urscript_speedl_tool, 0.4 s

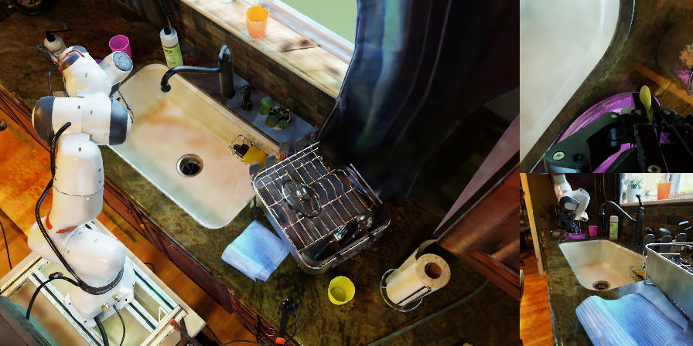R -637 1358 1034, -62 76 20, -78 -61 -14, 8. Camera 1409, 0 89 46, 100 -1 0

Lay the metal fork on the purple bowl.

speedl(in_tool([0.000, 0.000, -0.001, 0.00, 0.00, 0.00]), a=5)
rq_move(186)
